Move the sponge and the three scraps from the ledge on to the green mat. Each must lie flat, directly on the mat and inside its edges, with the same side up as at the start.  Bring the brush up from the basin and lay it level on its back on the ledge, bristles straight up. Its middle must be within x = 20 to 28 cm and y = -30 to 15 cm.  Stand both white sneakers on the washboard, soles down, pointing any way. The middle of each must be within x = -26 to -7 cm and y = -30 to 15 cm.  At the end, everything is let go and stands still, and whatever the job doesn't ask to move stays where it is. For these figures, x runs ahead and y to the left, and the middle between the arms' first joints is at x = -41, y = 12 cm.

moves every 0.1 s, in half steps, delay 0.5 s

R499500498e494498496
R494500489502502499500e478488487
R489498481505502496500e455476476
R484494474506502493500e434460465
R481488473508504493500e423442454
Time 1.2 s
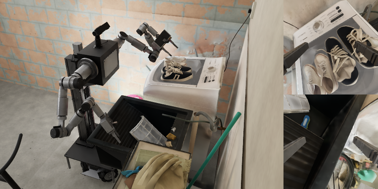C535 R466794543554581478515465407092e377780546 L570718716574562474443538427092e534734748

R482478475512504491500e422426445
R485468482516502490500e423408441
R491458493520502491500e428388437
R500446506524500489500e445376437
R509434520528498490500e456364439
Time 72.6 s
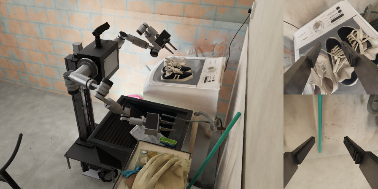C535 R555758534599511489511503599056e447691525 L570718716574562474443537427040e536728763

hold
L501506504499500503500e498506507
L508522516496496506500e493518526
L518540532491492510500e481532554
L524556547488490515500e471542579
L524566566485486518500e457546599
L524566576485484516500e443540612
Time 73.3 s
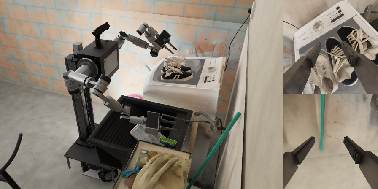C535 R555756533599512489511503599056e445686525 L570718716574562474443537427040e535729765

L522560588485482512500e428530624
L516546590486482509500e421512623
L513532589489484506500e414488621
L510514579492486501500e415466610
L507498559495492498500e422448595
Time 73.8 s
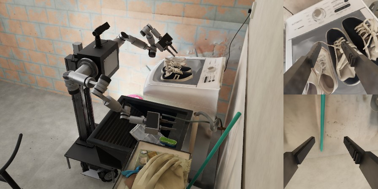C535 R555756533599512489511503599056e445686525 L575730727569567473447522418040e528736783

L503486537498496494500e432432576
L500476511499502492500e447424558
L497470492502508493500e461422540
L496472476502510495500e477424525
L492478467502510495500e488436513
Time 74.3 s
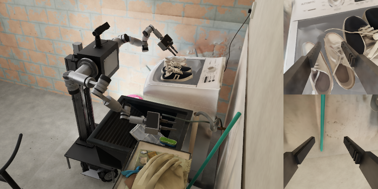C535 R555756533599512489511503599056e445686525 L580737751570567475459510410040e506733814

L493486469501510497500e494454507
L497494480500506500500e497472503
L498500494e500488500
L500500500
hold
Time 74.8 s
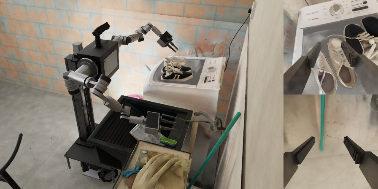C535 R555756533599512489511503599056e445686525 L579730749573562471455512411040e495717826

hold
hold
hold
L499500503e500498500
L500504511504496501500e498496501
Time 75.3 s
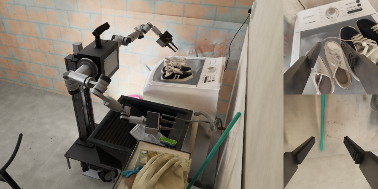C535 R555756533599512489511503599056e445686525 L579728746573561469452513413040e494711827

L501510521509492501500e500490500
L503504531508490499500e498490501
L502508535511488500500e496488499
L499512539515488501500e501482497
L500510540515486501500e503482497
L499508539515484501500e508480493
L495506534517486500500e513480489
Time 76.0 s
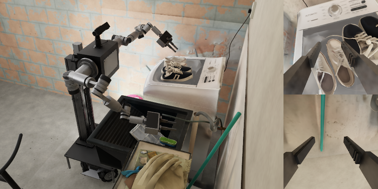C535 R555756533599512489511503599056e445686525 L579729749574562474456515412040e495709827

L494506524516488498500e519488487
L490514514517490500500e525492482
L489510504515492499500e530494478
L487512494510492498500e534502477
L484516487506494500500e537510474
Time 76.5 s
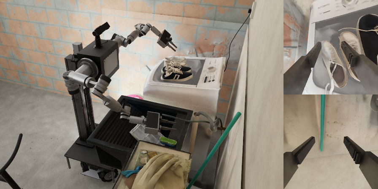C535 R555756533599512489511503599056e445686525 L579731759576565493468527409040e495704826

L482518479503496501500e539518473
L478526474e538528471
L476528470495498504500e536536470
L473534474491496505500e534546471
L471538474490494508500e531552469
